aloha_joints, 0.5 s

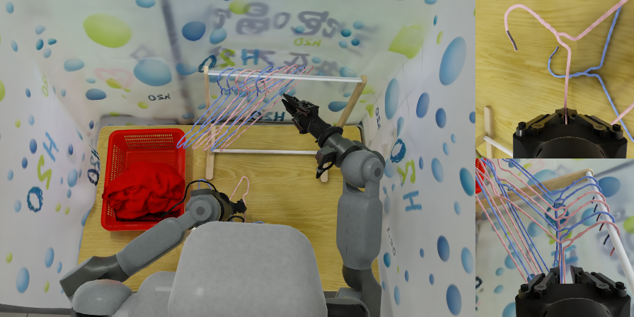R joints 129 -69 -144 106 -36 20 -52, 611 -133 358, 75 62 -21, 35 -10 93, 20. L joints 47 -62 20 -111 74 -26 65, 359 -33 71, 25 -42 -87, -10 89 -45, 4. Camera 12 -29 1352, 38 2 -93, 5 -100 0
[0.826, -1.087, 0.355, -1.936, 1.284, -0.459, 1.134, 0.05, 2.250, -1.205, -2.510, 1.856, -0.629, 0.343, -0.916, 0.22]

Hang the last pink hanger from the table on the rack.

[0.755, -1.097, 0.185, -1.907, 0.871, -0.428, 1.151, 0.00, 2.250, -1.205, -2.510, 1.856, -0.629, 0.343, -0.916, 0.23]
